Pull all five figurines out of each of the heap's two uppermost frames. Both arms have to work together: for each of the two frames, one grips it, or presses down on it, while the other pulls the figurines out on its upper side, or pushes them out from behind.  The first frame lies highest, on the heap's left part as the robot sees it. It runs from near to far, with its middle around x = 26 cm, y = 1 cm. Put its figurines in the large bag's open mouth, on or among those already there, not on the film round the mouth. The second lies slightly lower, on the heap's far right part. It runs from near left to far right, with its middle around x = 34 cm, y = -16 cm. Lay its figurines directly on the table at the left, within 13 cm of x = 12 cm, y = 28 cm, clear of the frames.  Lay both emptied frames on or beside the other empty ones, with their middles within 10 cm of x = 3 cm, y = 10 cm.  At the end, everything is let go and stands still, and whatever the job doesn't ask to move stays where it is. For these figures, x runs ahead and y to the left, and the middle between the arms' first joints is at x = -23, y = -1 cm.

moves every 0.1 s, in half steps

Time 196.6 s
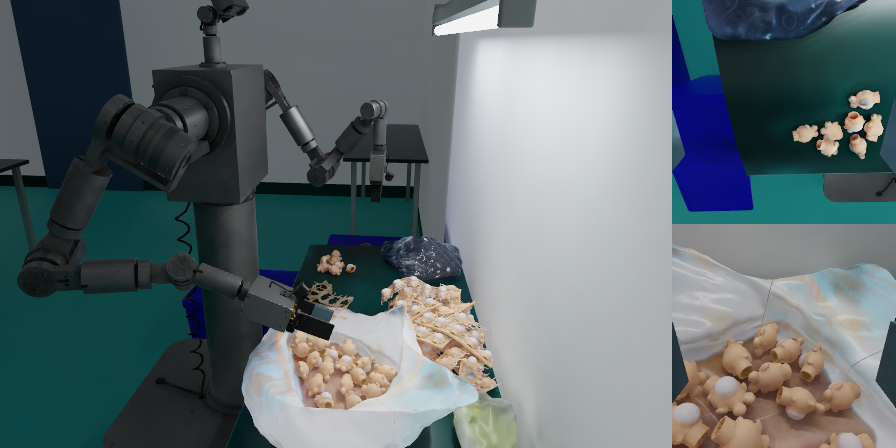C520 R498626453593537492502474403083e368601457 L535625652498600502486501401082e495599660

L503502485500500498494
R499502494 L502506473499502496494
R499502494 L509510437498504490500
L513512407495504487500
L513514389495506485500
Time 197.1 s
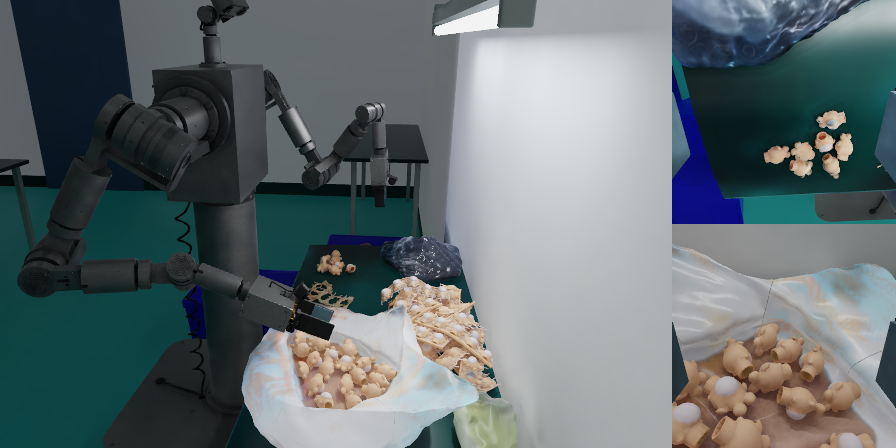C520 R498626453593537492502474403083e368601457 L538626636508600498483500401078e494600652

L516514384495508485500
L515516382495508485500e489506459
L515516382494506483500e491504467
L514516384496508482500
L513516383496508482500
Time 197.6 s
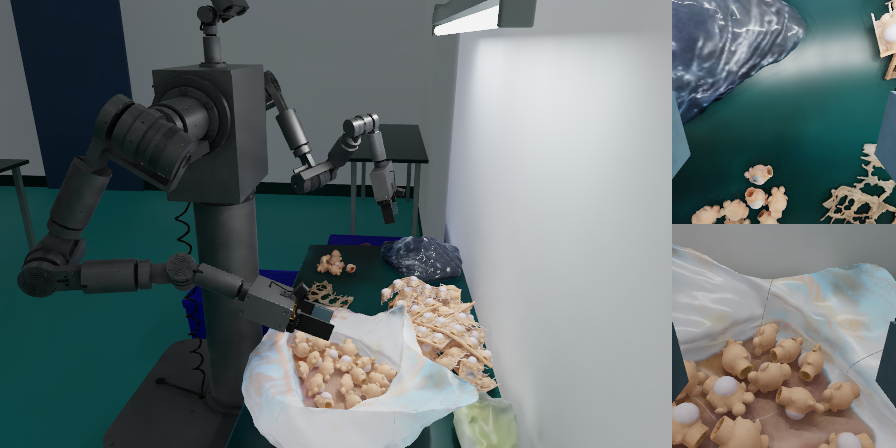C520 R498626453593537492502474403083e368601457 L543628603525597491476497403078e491602640

L505522382495504477500
L499528384494502473500e477516478
L485536385495500466500e464524485
L479540392497498460500
L465550395497496456500
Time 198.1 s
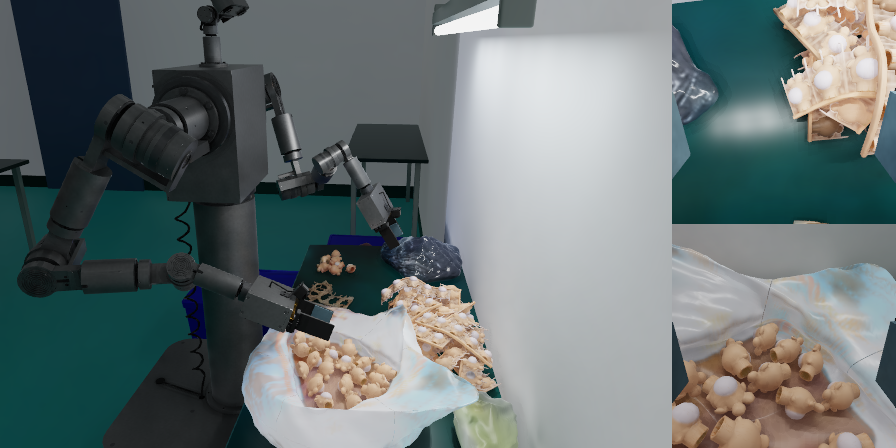C520 R498626453593537492502474403083e368601457 L543635572555582487477499403078e480607631

L458554401496494452500
L456550419497494458500e371540454
L455546436496494464500e380526454
L467538460497496478500
L476528476499498488500
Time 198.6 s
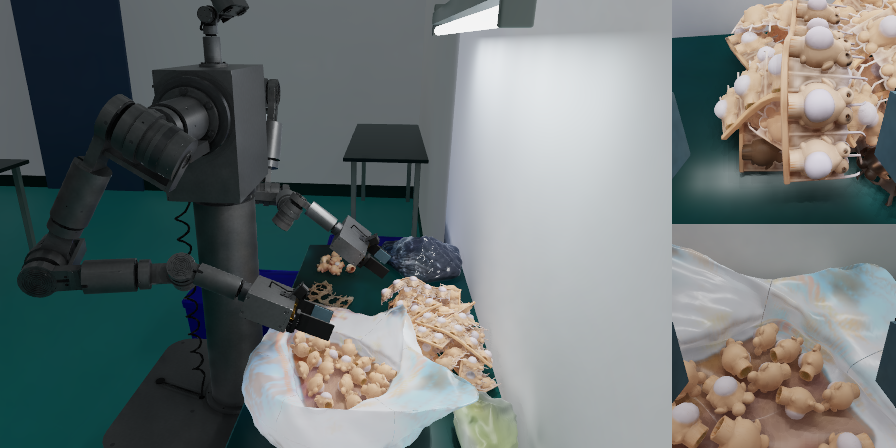C520 R498626453593537492502474403083e368601457 L535644555580559488483502401078e457614623

L490512490501498494500e477500489
L494510499e482502494
L497508503
L497506503
L496506501
L496508501
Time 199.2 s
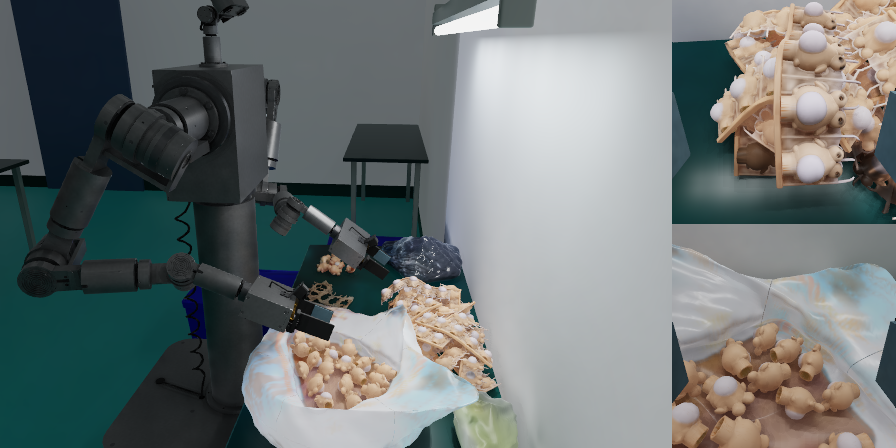C520 R498626453593537492502474403083e368601457 L534644554581557488484502401078e456614621

L498504500
hold
hold
L499512496
L500524492498502500500
L502548483498504500500
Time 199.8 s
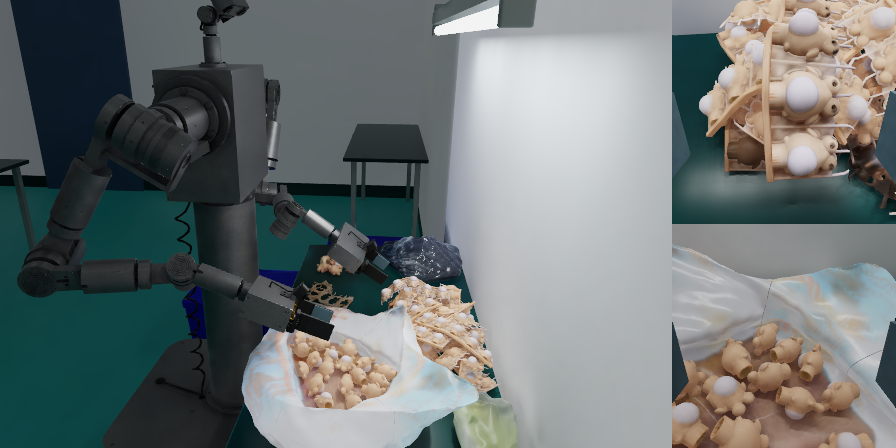C520 R498626453593537492502474403083e368601457 L534649552581558487483501401078e456613621

L506568478496506501500
L513566483
L516558490
L513540495
L512522497
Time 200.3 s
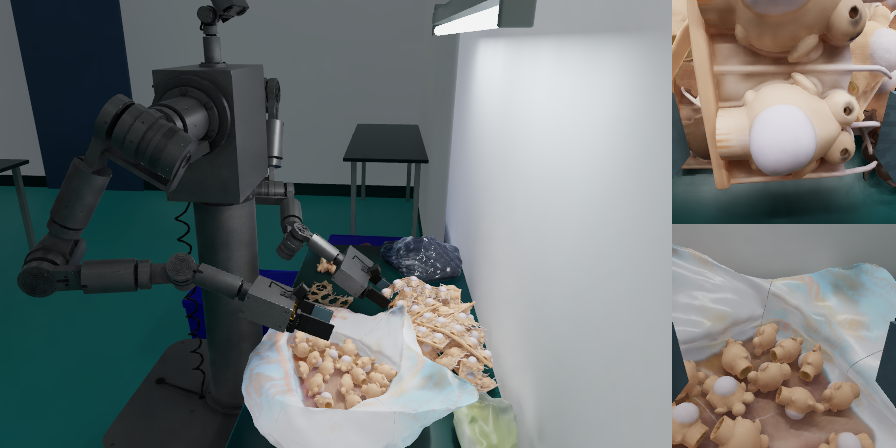C520 R498626453593537492502474403083e368601457 L536664549580558484481500402078e461612621

L506508499
hold
hold
hold
hold
R500500500500500500460 L502500500500500500460
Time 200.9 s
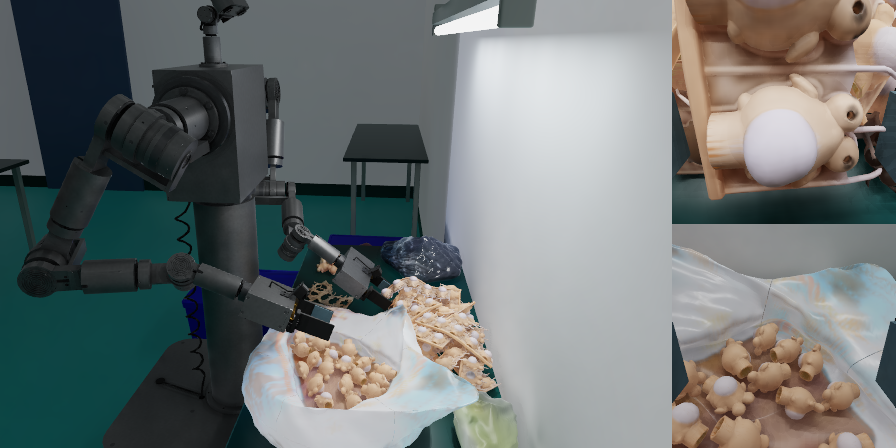C520 R498626453593537492502474403076e368601457 L537664549580558484481500402070e463611620

R500500500500500500460 L500500500500500500460
R500500500500500500467 L500500500500500500460
R500500500500500500485 L500500500500500500460
R500500500500500500492 L500500500500500500460
L500500500500500500460
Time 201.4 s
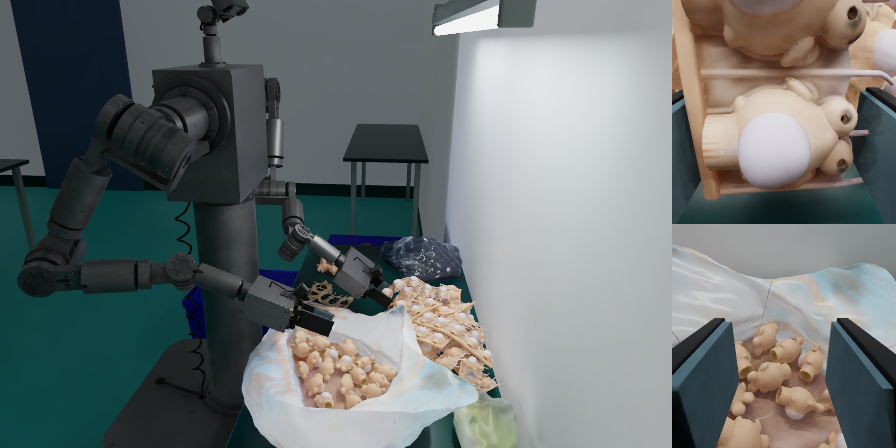C520 R498626453593537492502474403037e369602456 L537664549580558484481500402056e463611620

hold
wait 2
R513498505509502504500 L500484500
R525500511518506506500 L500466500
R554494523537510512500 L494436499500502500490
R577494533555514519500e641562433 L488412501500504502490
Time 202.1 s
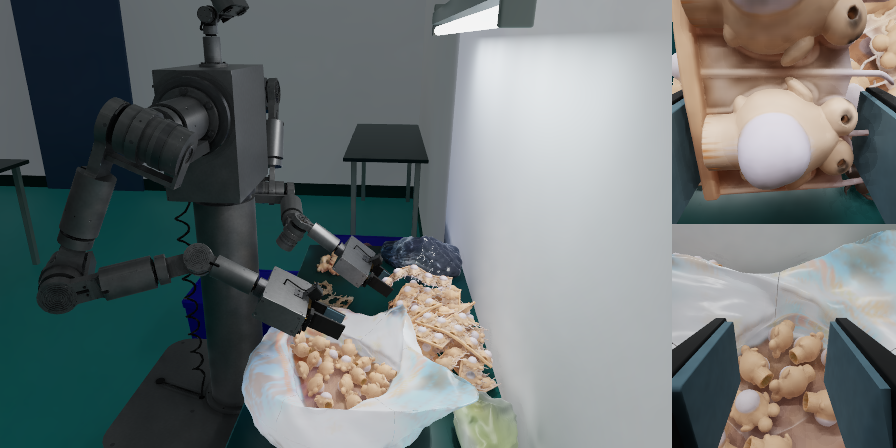C520 R503628455589546493497491400036e377607452 L537656548580558484480500402056e462612621

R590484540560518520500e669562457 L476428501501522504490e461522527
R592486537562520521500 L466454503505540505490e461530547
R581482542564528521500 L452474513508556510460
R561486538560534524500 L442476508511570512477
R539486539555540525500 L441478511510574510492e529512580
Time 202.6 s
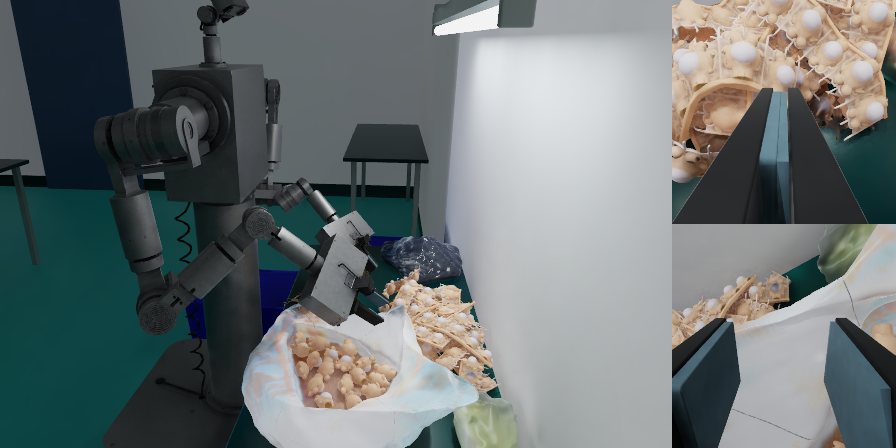C520 R524626466575566506466546418036e420619453 L524642549559566453435503424000e458618636

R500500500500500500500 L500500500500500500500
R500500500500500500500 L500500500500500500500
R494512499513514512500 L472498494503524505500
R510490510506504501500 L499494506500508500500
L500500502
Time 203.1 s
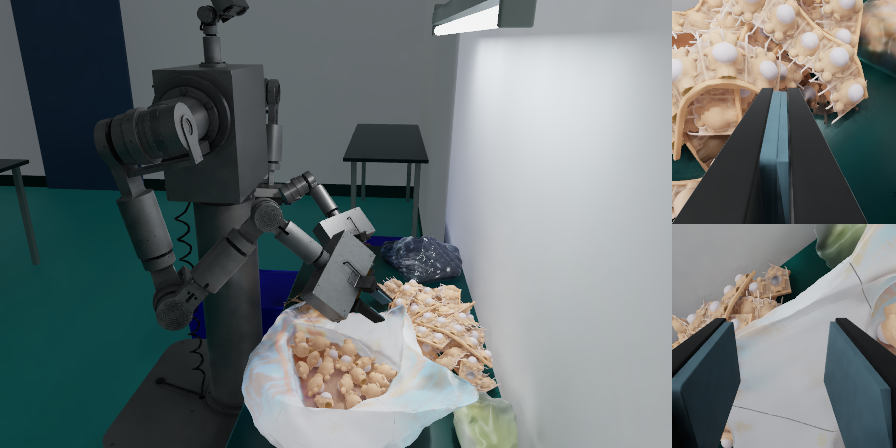C520 R524626467573568506460549422036e425620458 L523642549555567449430504429000e459619639

Le511498506
Le513498505
hold
hold
hold
hold
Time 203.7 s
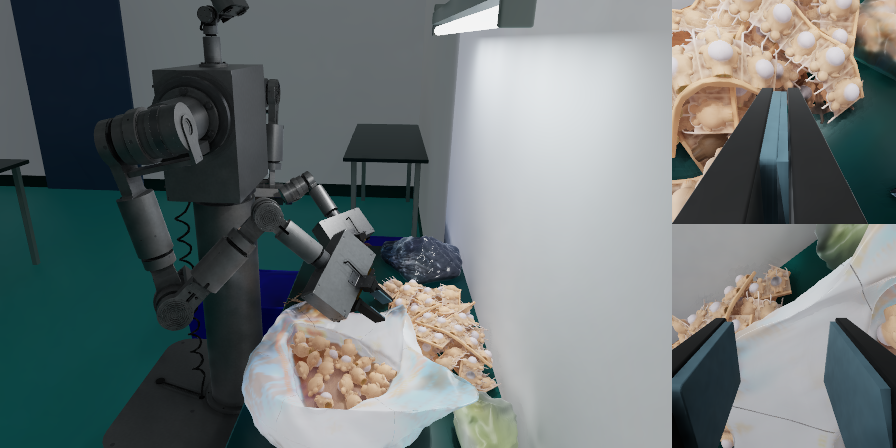C520 R524626467573568506460549422036e426619458 L522642549554567449430503429000e460618641

R496500517498492500540 L497494515500510500540
R493500536498484500540 L496486528498520498540
R487500574494468499530 L493470563494542499540e526500601
R480498607490452500511 L487458593492560500540e549482651
R478500624490446500500 L489450611491564498528
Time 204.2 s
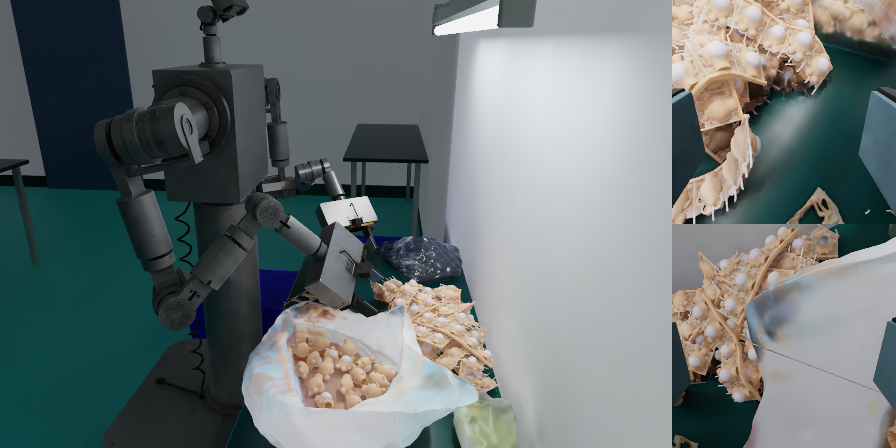C520 R521626485569569522484544412080e427619457 L518635563531564429408500460069e468615664

R480502627489444498500 L488448617491570498512
R485512630488446501500 L494454606493560497500
R491522629488448501500e541496530 L500460596495550497500
R497532628491450498500e539494530 L504474565498532498500e526438556
R502540624492454500500 L506486538500518500500e501486514
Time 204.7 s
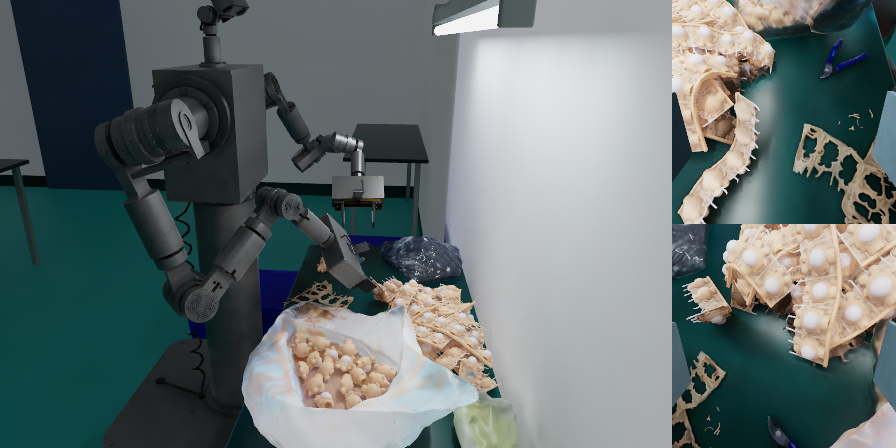C520 R518632519552573545529535411080e437617461 L516625585496559419400501505076e487591698

R505550620490456500500 L499492513498508502500
R509552619492458500500 L503496503
R512560614492464502500e573472509
R517564609494468499500e578466512
R525568577494480499500
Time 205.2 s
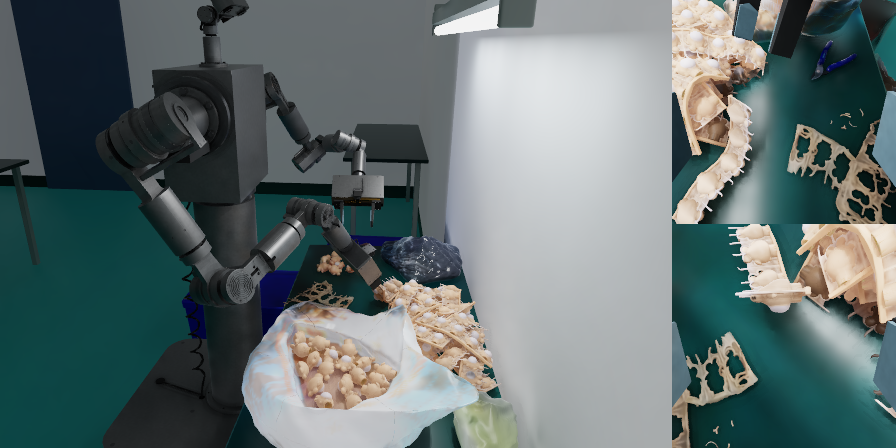C520 R521648549534576555558529424080e453612466 L515624585494558419400500507076e487591698

R527562560496492501500
R519544539 Le493510495
R511526522e529484494 Le493510495
R504510511e525486482
R505506497
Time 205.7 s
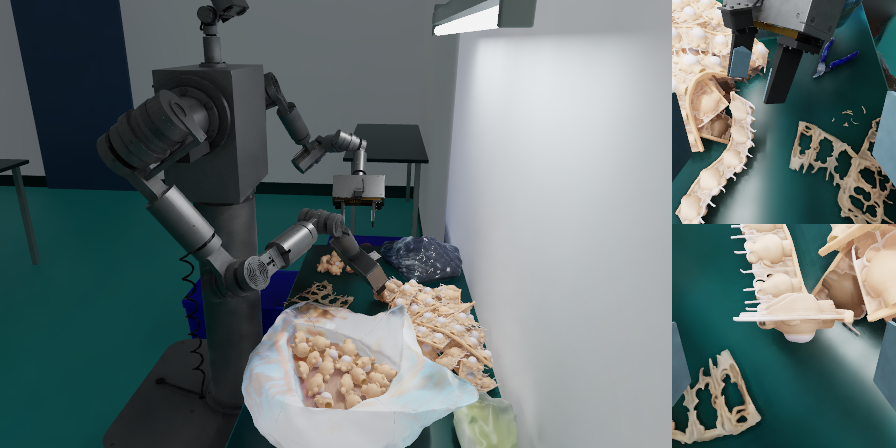C520 R525656557533576556560529425080e459608470 L516624586495559419400500507076e487592697

hold
hold
hold
hold
hold
R508510509502498502500
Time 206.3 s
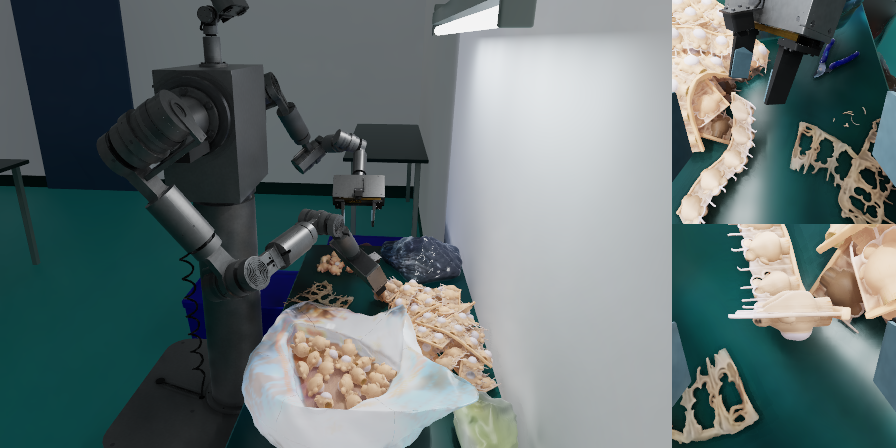C520 R525656557533576556560529425080e459608470 L516624586495559419400500507076e486592697

R516522519503496503500
R522530526503496505500
R523536530503496505500e546466515
R517528523e542468505
R515520511
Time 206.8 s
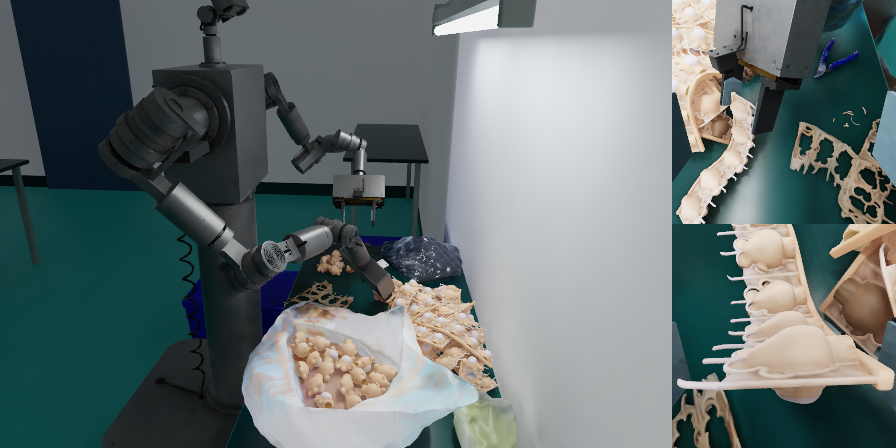C520 R530664563528576558561533428080e467603474 L516624586495559419400500507076e486592697

R504510507
R499502504
hold
hold
hold
R500498500500500500460
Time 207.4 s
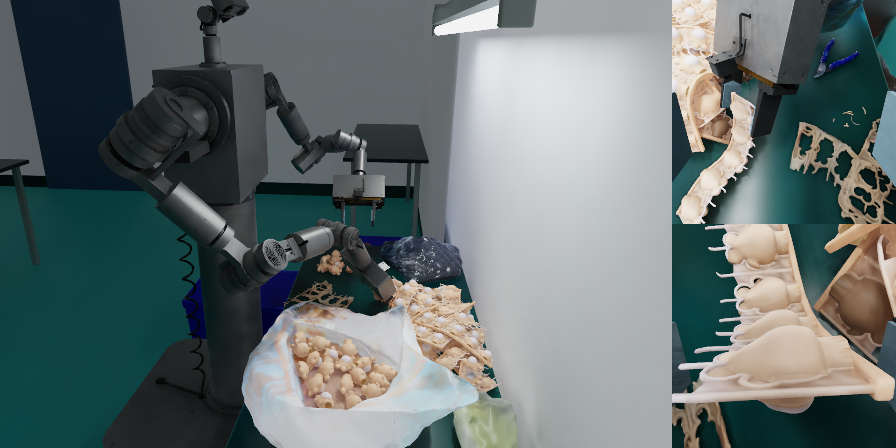C520 R530665563528577558561532428073e467602475 L516624586495559419400500507076e486592697

R500498500500500500460
R500500500500500500460
R500500500500500500460
R502500500500500500460
R500500500500500500460
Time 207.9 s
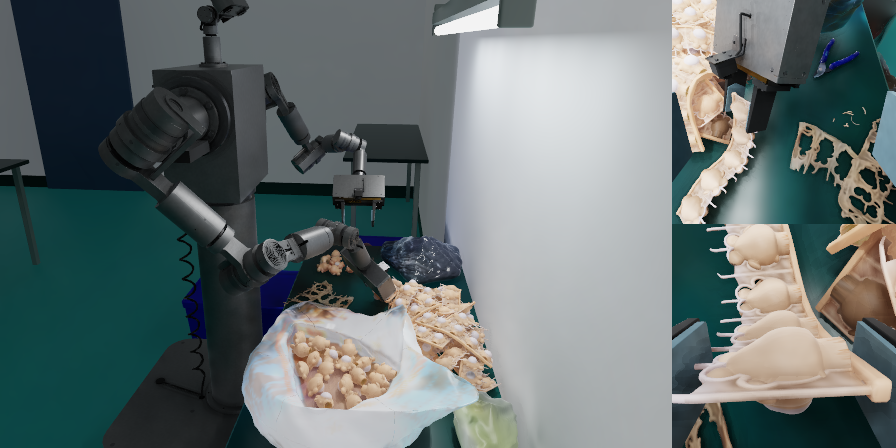C520 R530665563528576558561533428057e467602475 L516624586495559419400500507076e486592697

R496488501
R494478499
R485452495504506509490
R479430490506510519490e528480461
R478414484510514528490e538470459
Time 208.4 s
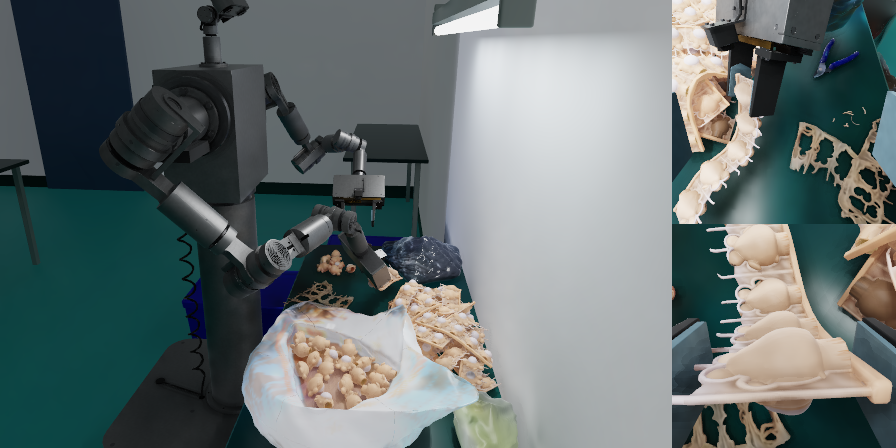C520 R525653563523577560553542426057e470600470 L516624586495559419400500507076e486592697

R477406478510518535490
R478412476514524546490
R480420472518528553490
R485430468518530555490
R487436470519530557490
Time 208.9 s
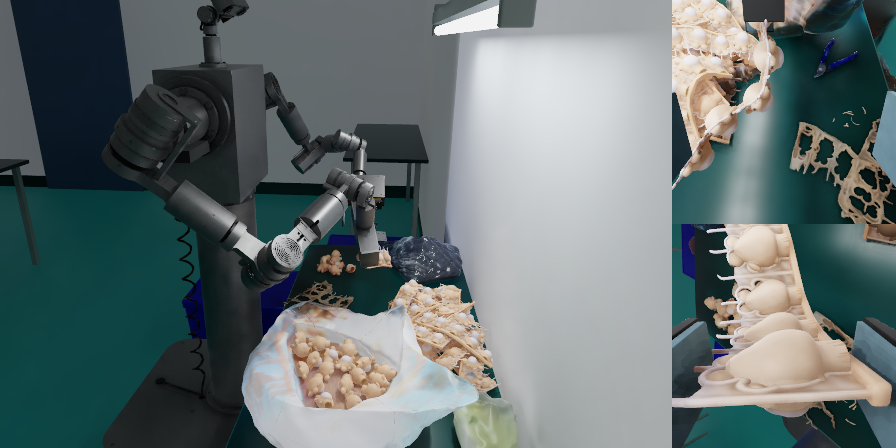C520 R519634557504575566514565426057e476595463 L516624586495559419400500507076e486592697

R487442470519530557490
R487448470519528557490
R485458470519528557490
R488462472517530558490
R488472474517530558490
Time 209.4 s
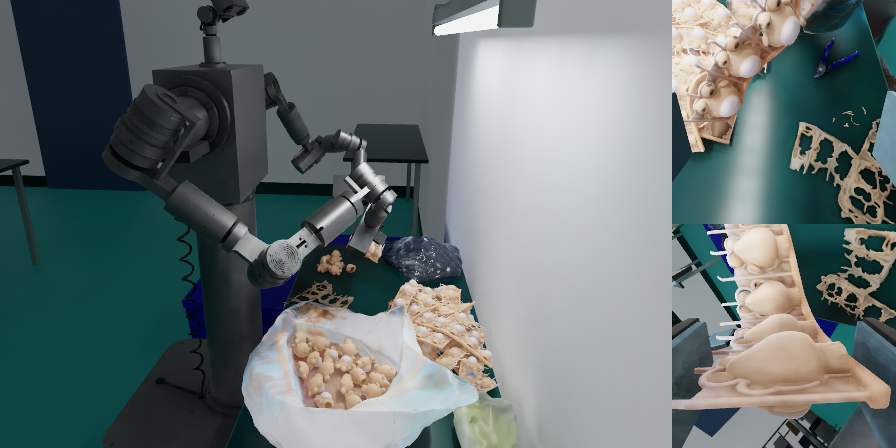C520 R515620548485557581451567444057e475595456 L516624586495559419400500507076e486592697

R487480476519530557490
R485484477519530557490
R485486477517530558490
R487488476517530558490e455536489
R485488477519528557490e449538491
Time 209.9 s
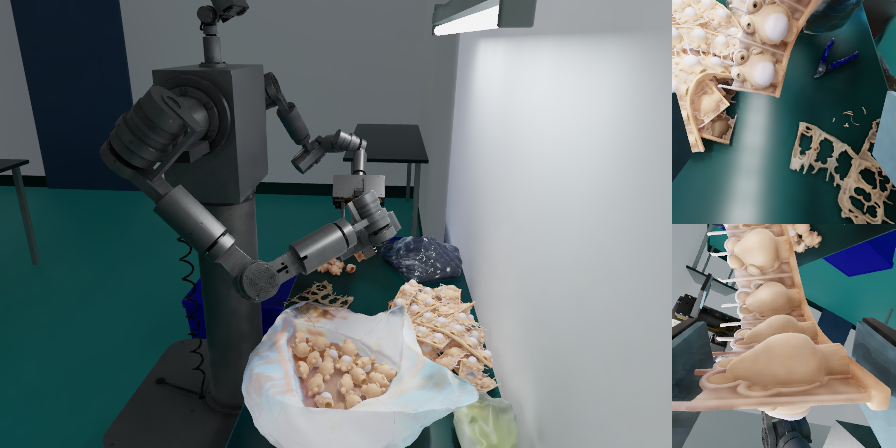C520 R512616542484537592413538470057e467602451 L516624586495559419400500507076e486592697

R485486479519528557490
R487488478516528556490
R490490482514522544490 L495506487487502499500
R489494486512518534490 L488512472477502497500
R494496489507512523490 L478524454463504500500
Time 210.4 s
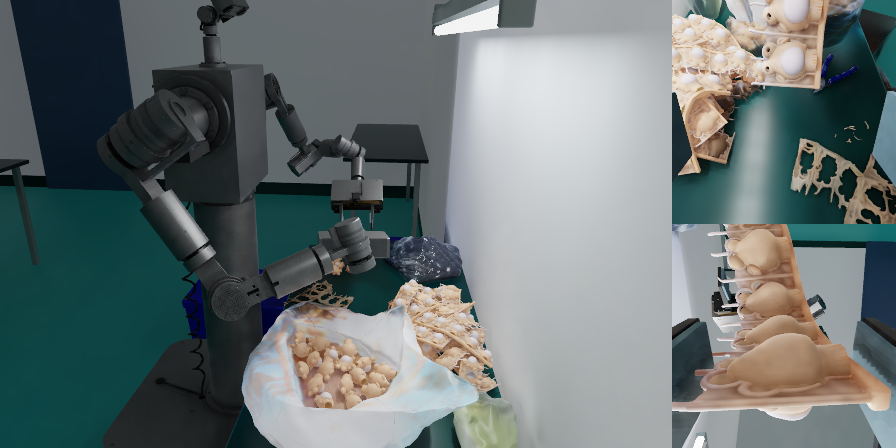C520 R508613538494517598400496494057e454610448 L514626582494548412400504509076e482596696

R494498493503506516490 L473528440453506498500
R500498498502504508490 L480524455463504500500
L488516472478502501500
L497506486490500500500
L499502496
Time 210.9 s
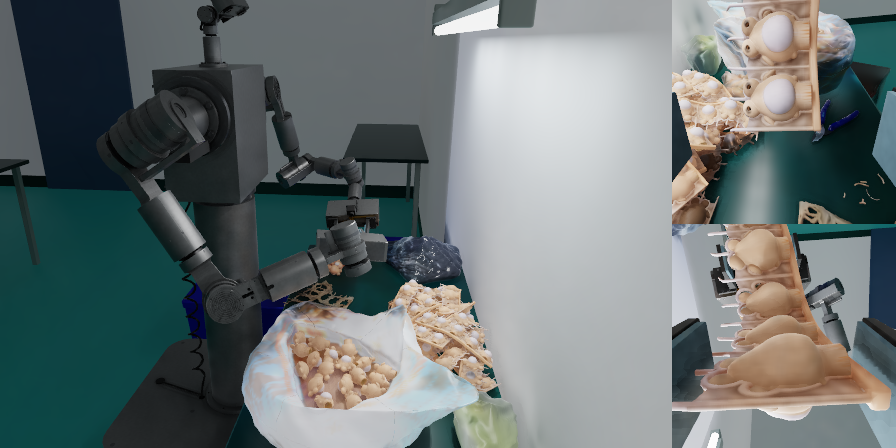C520 R508613537495515599400491497057e452610447 L511630573492526404401507511076e474606688

hold
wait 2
L501506484498502500500
L500514469496502499500
L499522449492504500500
L500526434492506502500
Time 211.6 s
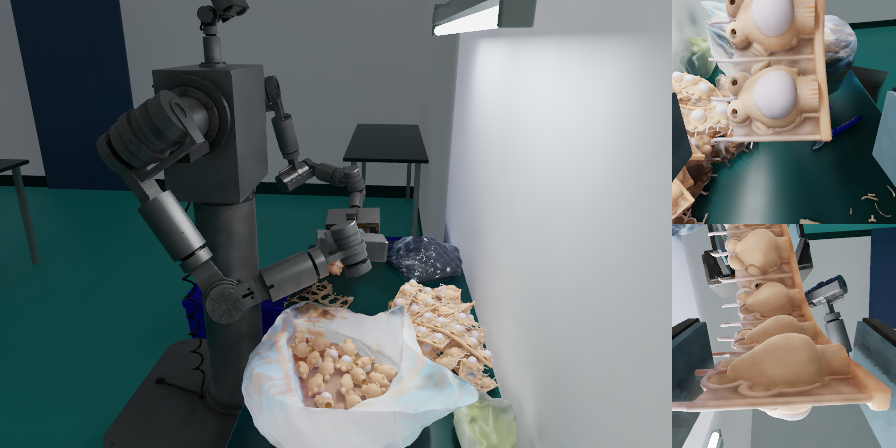C520 R508613537495515599400491497057e452610447 L511634565489523403401507513076e475609681

L498514445
L498504464
L499502484
L499500496e492506491
Le491506496
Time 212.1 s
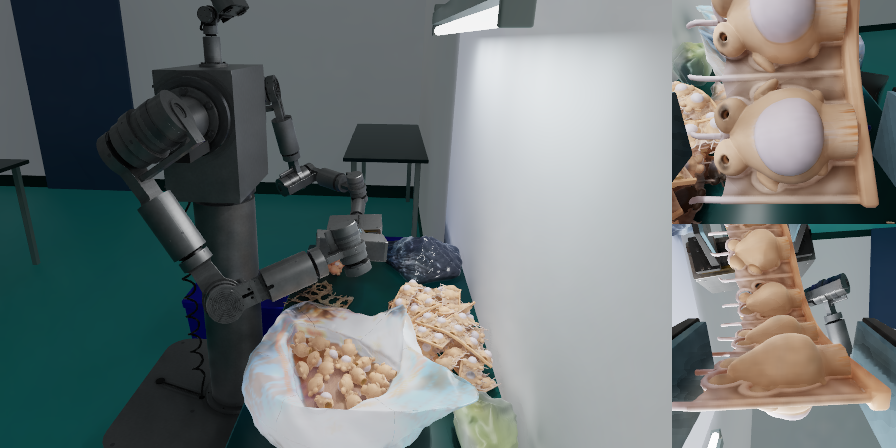C520 R508613537495515599400491497057e452610447 L511635559488521403401507514076e476611674

hold
hold
hold
L500500500500500500460
L500500500500500500460
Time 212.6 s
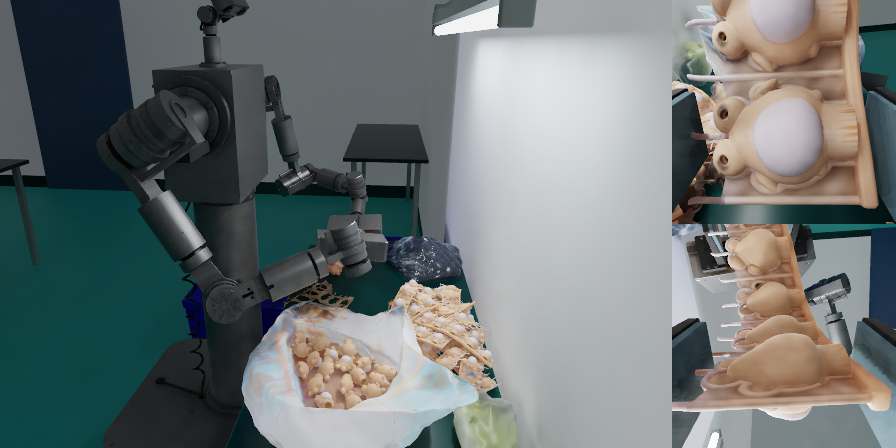C520 R508613537495515599400491497057e452610447 L511635559488521403401507514060e475611674

L500500500500500500460
L500500500500500500460
L500500500500500500460
L500500500500500500460
hold
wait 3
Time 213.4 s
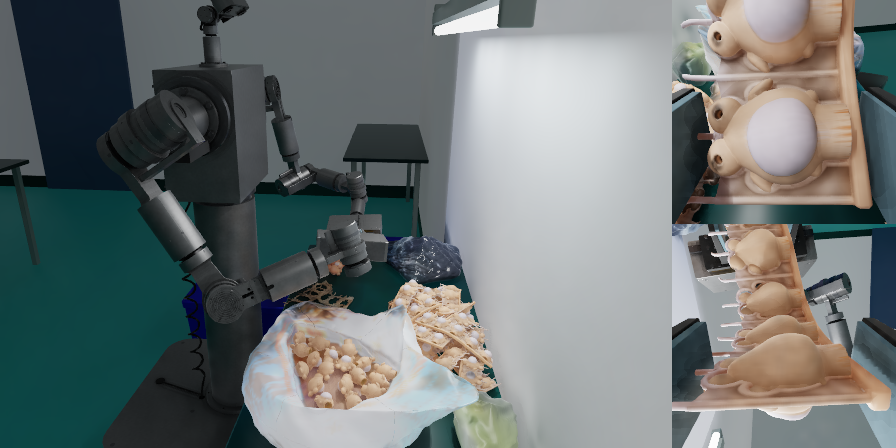C520 R508613537496515599400491497057e452610447 L511635559488521403401507514057e475611674

R500500500500500500514
R500500500500500500514
R500500500500500500511
hold
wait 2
R501496484
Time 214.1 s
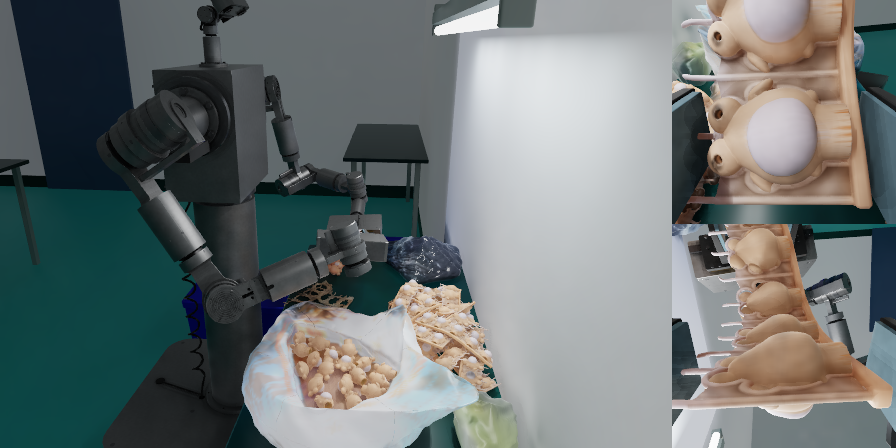C520 R508613537496515599400491497071e452610447 L511635559488521403401507514057e475611674

R501492465
R504488434
R505482411498502500500
R508486423490508512500 L500498498504498499490
R508492441483514524500 L498498498508496500490
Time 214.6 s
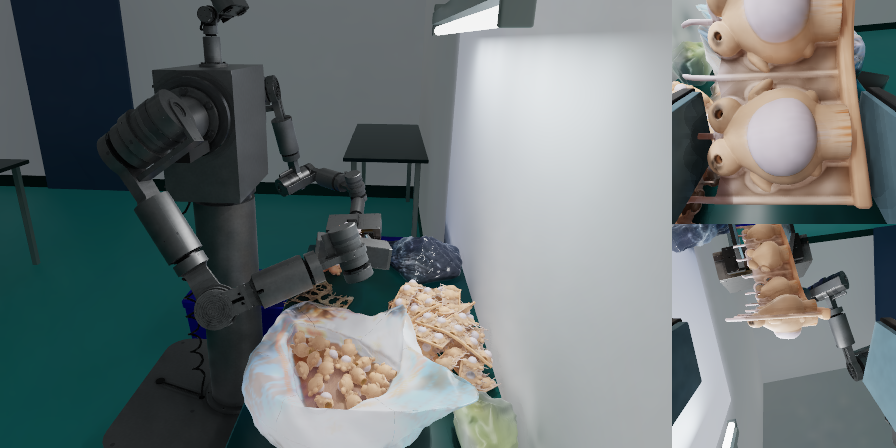C520 R509609519498519598401483501071e451607436 L510635558489523403401507513057e476611674

R507498466472520539500 L493494495516494501490
R508502482464526551500 L492492493525494501490
R508502490460528554500 L490488492529494500490
R508504490459530556500 L490488492531492500490
R508502490459530556500e561458497 L490486492531490500490e488520454
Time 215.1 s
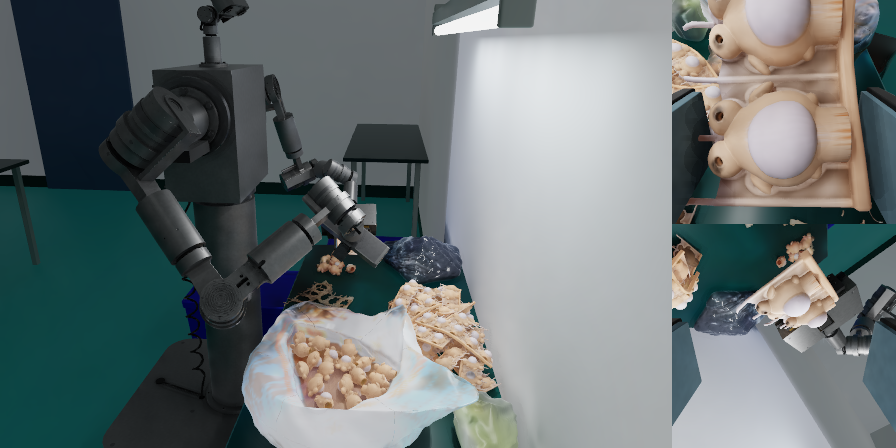C520 R511610515504553585426444538071e458598427 L509634557496547412400503506057e480608675

R506502490461528556500e572452511 L492486491531490500490e484526434
R509498494460528554500 L491482488529490502490
R509498492458530554500 L491482488529490502490
R507500496465526548500 L494484489525492501490e504506425
R508502498470520541500 L494486489518496500490e493508428
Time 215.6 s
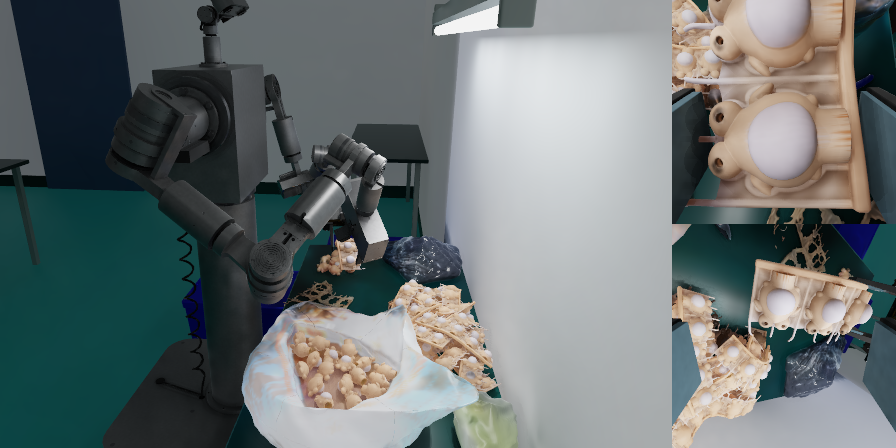C520 R512611512490578562472438574071e475585433 L507631556502569428400501498057e480611658

R501522512480514529500 L496488491510496500490
R497538525487510517500e511518549 L499494494506498501490
R492538522494504510500e498530539
R492526522 Le475512471
R496514509 Le472514473
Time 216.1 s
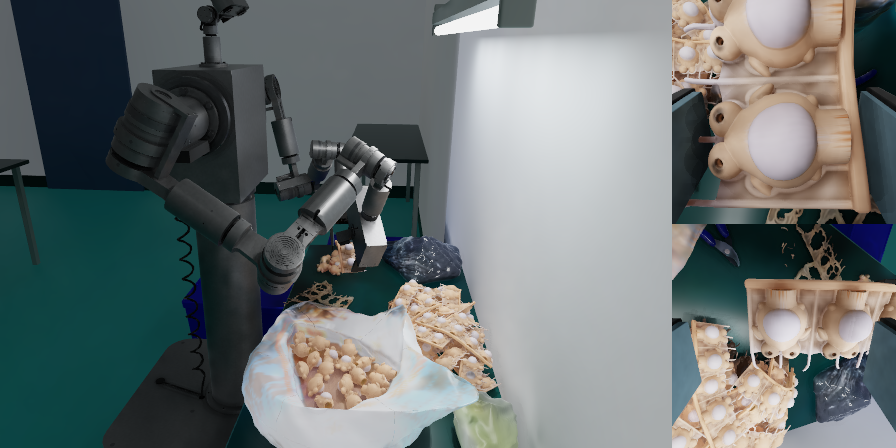C520 R512618516483581556484442580071e479586441 L507630555503573432400501497057e479612651

R498504502 L497498497
hold
hold
hold
hold
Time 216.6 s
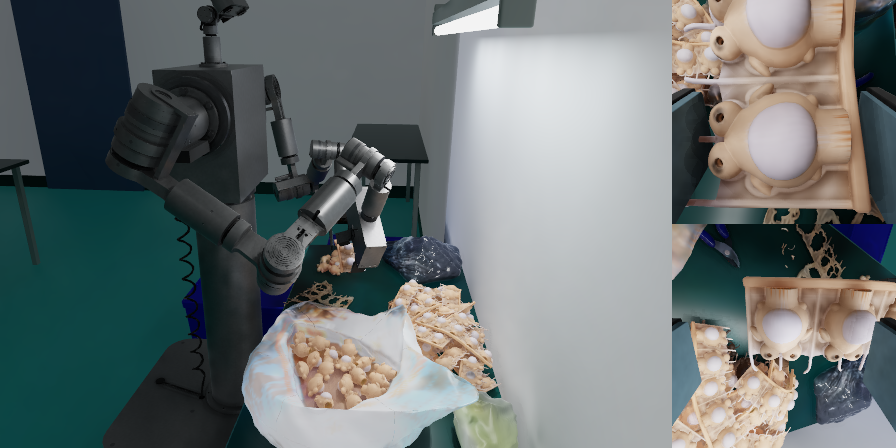C520 R511619517483581556484442580071e479586441 L506630555503572431400500497057e478613650

hold
hold
hold
hold
R500500500500500500464
R500500500500500500464
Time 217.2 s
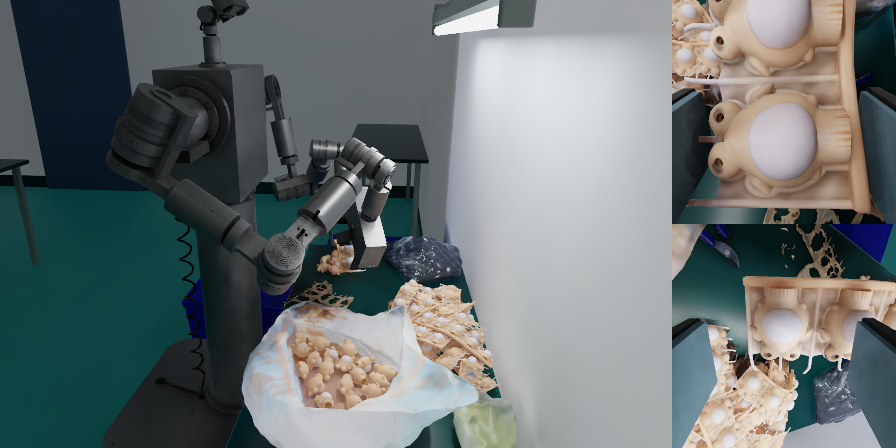C520 R511619517483581556484442580049e479586441 L506630555503572431400500497057e477613650

R500500500500500500478
R500500500500500500494
hold
hold
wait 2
R497510505502502502500
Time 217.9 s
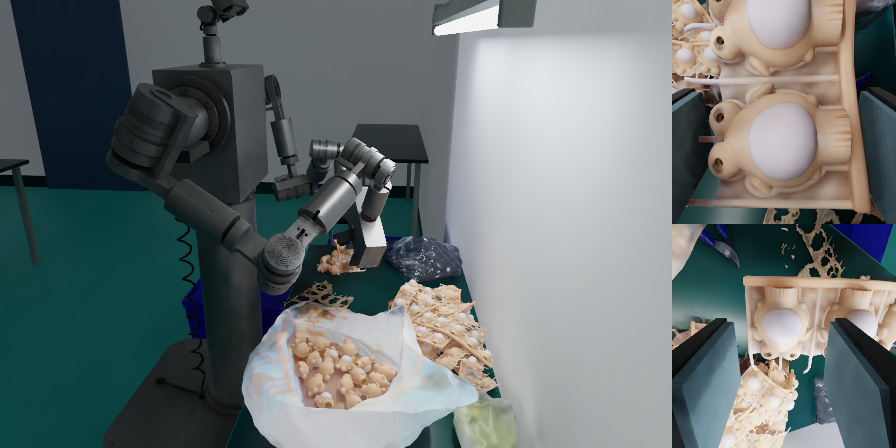C520 R511619517483581556484442580036e478586441 L506630555503572431400500497057e477613650

R496520511503504503500
R494532520503504505500
R491538526505504505500
R492530520
R495520513
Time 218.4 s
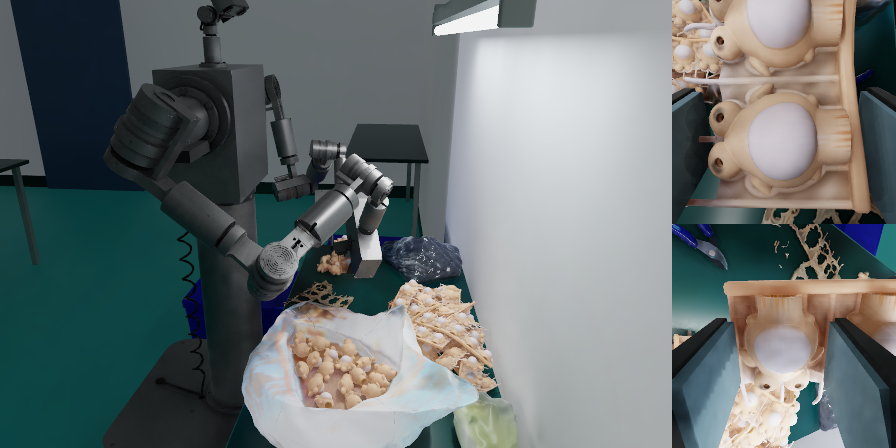C520 R510626521483579559488439578036e476591443 L506631555502573432400500497057e477613650

R497508507
R498502502
Re500504508
Re500506508
hold
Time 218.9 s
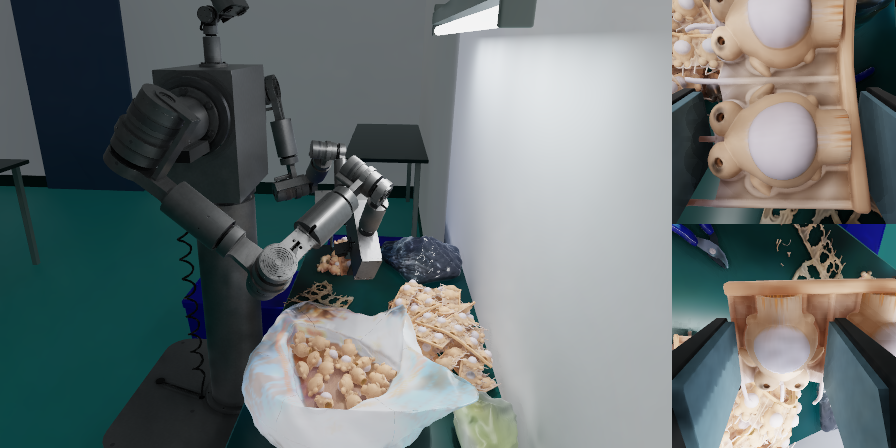C520 R510627522483579559488439579036e475592445 L506631556502573432400500496057e477613650

hold
hold
R498498498502498502500
R497494495506498501500
R498502502
R498512509
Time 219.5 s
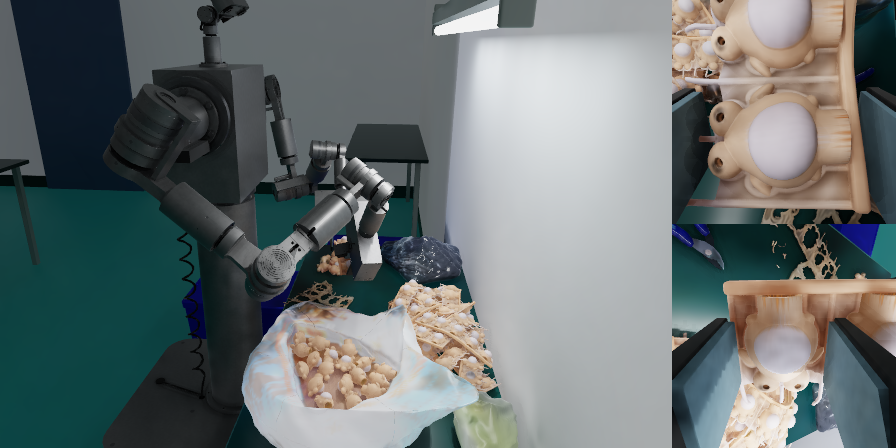C520 R510627522482577561488437577036e474592444 L506631555502573432400500497057e477613650

R494514511
R494512511
R497506507
R499500504
R498500502 L500496498
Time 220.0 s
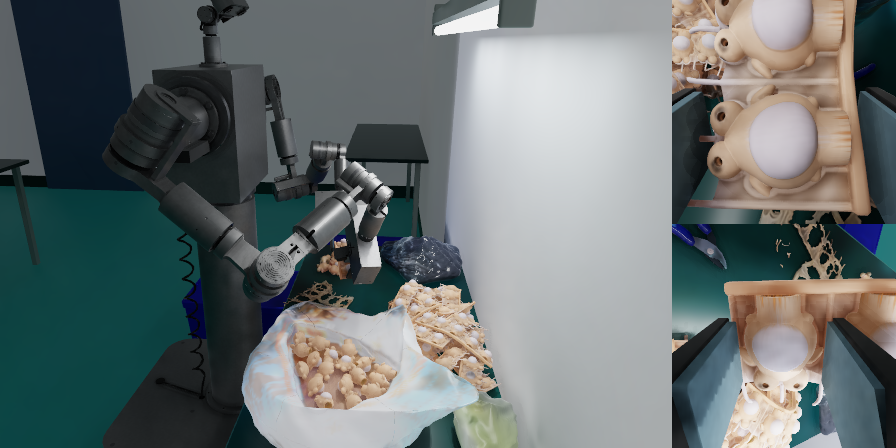C520 R510630522483578560488438577034e474594445 L506632556503574433400500496056e477613650

L500498498
R498500502 L499498496
R498498502 L499496496
R498498502 L500496498
R499500504
R498496500507500503500
R497492495513502501500 L499498496
R497502503508502500500 L499498496
R494512511
R495512513
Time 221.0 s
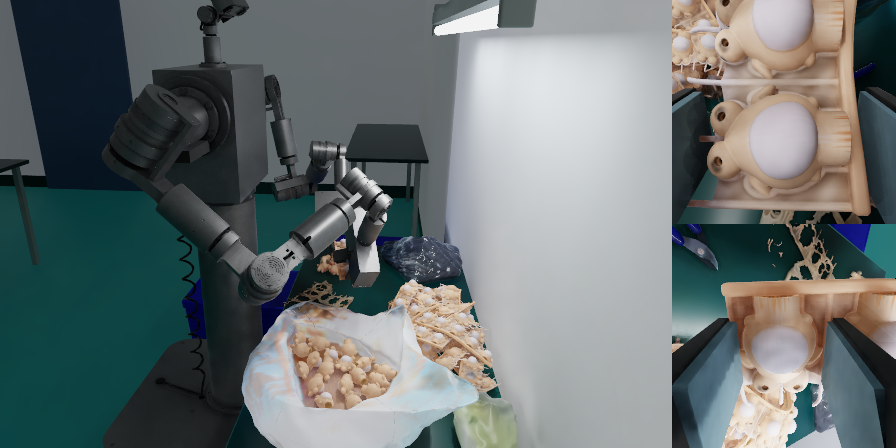C520 R509631523483575564489434574034e472595444 L506632556502574433400500497056e477613650

R495512513
R496506511 L500496498
R495500507 L499496496
R497498505 L499496496
R497498505 L499496496
R497498507 L499494496
R497498507 L499494496
R497498505 L499496496
R497498505 L499496496
R500494498 L499496494
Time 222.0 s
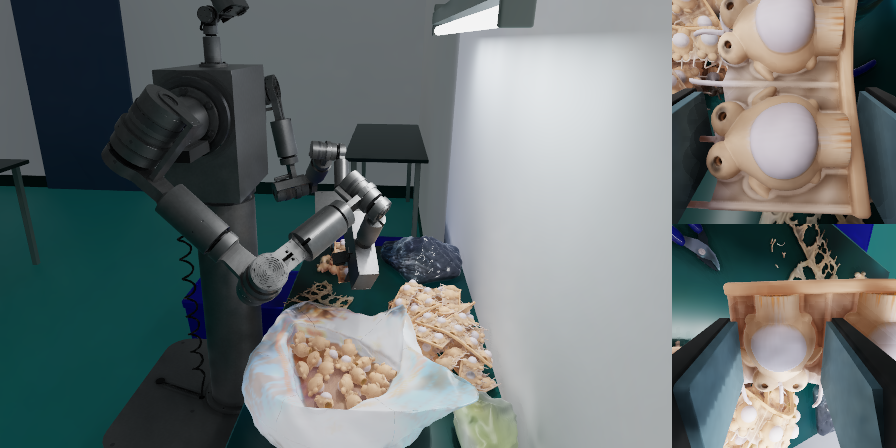C520 R509632523483575564489434575033e471596444 L506632557503574433400501497056e477613650

R502488491 L501496494
R504488489 L499496496
R503488487 L500496498
R501492494
hold
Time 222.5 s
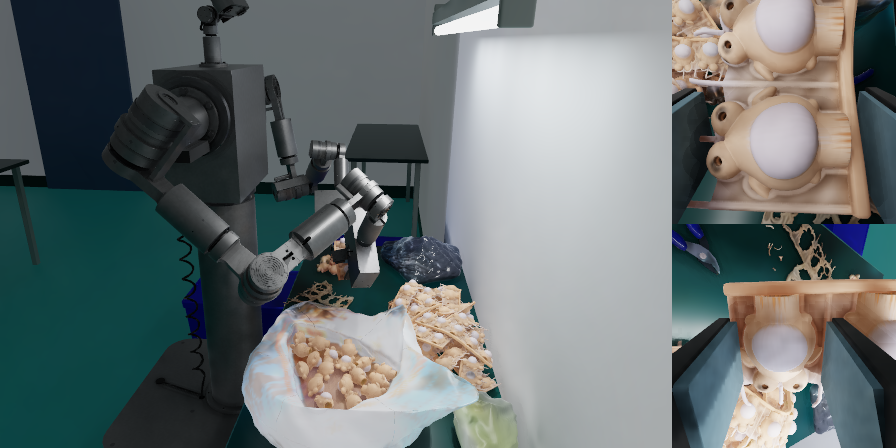C520 R509630521482574564489433574034e471595443 L506630555503573432400501497056e477613650

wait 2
R499500496504500501500
R500500492
R500498492504500499500
R500498492
R501500494
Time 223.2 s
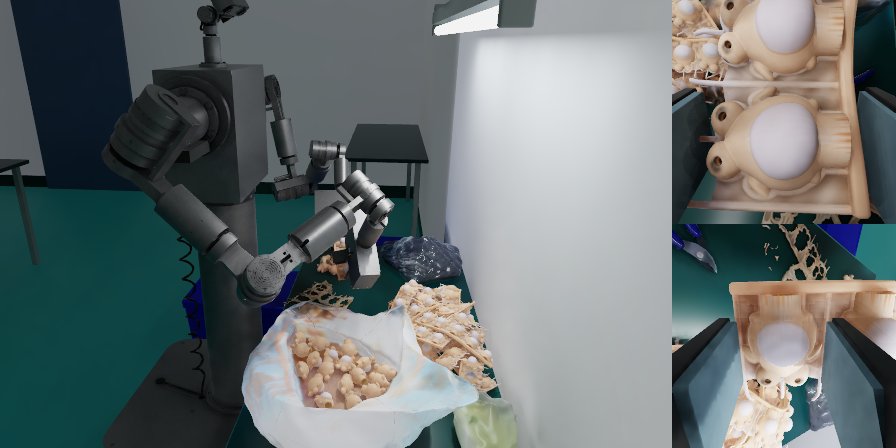C520 R509629520482572567489431571034e470595442 L506630555503573432400501497056e477613650

hold
R497506505
R496512511
R497514513
R497512513
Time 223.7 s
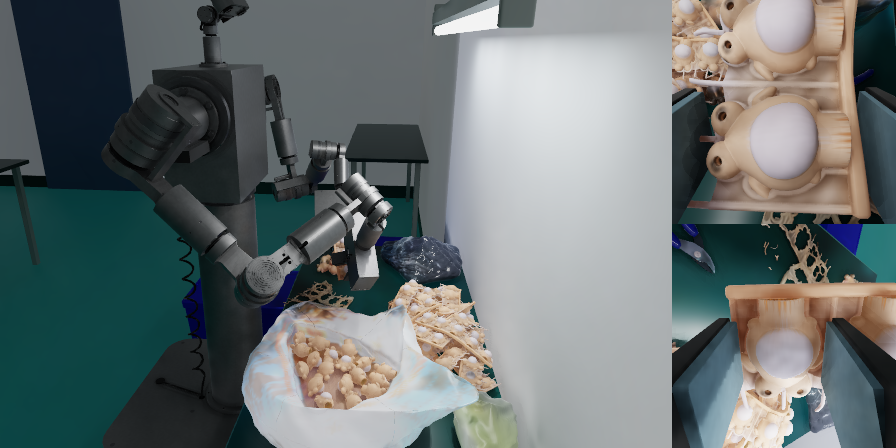C520 R509631522482572567489431571034e470596442 L506631555502573432400500497056e477613650

R498508509
R498502502
hold
hold
R498502500502500502467
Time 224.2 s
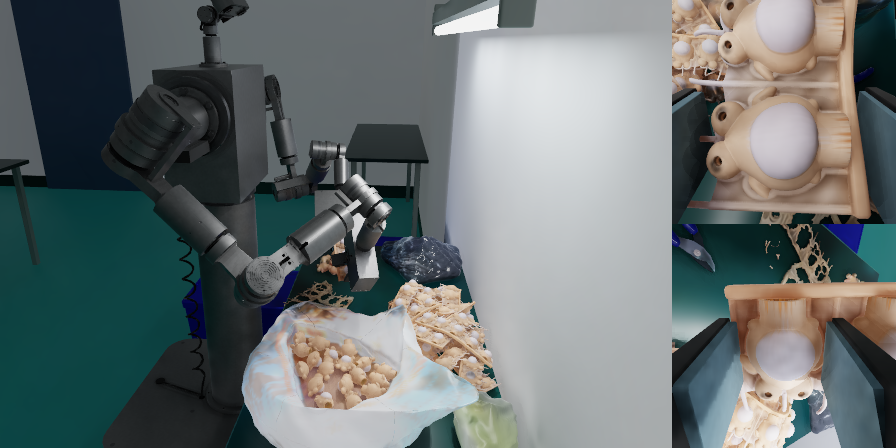C520 R509632522482572567489431572034e470597443 L506631556502573432400500496056e477613650

R498500500502502502467
R500500502500502500476
R500500502500500500477
R500500500500500500477
R502488489
